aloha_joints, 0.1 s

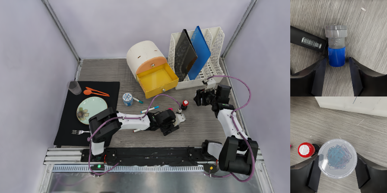R joints -11 65 36 -10 -26 -16, 316 -296 113, 76 31 -57, 34 -94 -5, 58. L joints -69 109 64 -7 1 1, 156 -110 19, 20 -59 -79, -94 -33 1, 43. Camera -160 8 963, 50 3 -87, 0 -100 -3
[-1.206, 1.897, 1.112, -0.115, 0.018, 0.022, 0.49, -0.195, 1.137, 0.626, -0.183, -0.462, -0.286, 0.65]

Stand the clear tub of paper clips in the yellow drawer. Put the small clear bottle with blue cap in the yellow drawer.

[-1.204, 1.917, 1.129, -0.113, 0.022, 0.032, 0.50, -0.195, 1.137, 0.626, -0.183, -0.462, -0.286, 0.20]
